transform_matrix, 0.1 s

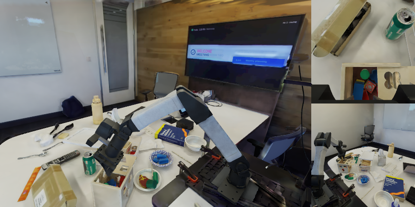R 396 333 173, 42 28 -86, 54 -84 -1, 35. Camera -91 567 678, 66 -67 -34, -70 -71 4
matrix: 0.725 0.544 0.421 0.396 0.464 -0.839 0.285 0.333 0.508 -0.011 -0.861 0.173; gripper: 0.035

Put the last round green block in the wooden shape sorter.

matrix: 0.816 0.375 0.440 0.383 0.305 -0.926 0.224 0.301 0.491 -0.048 -0.870 0.189; gripper: 0.037
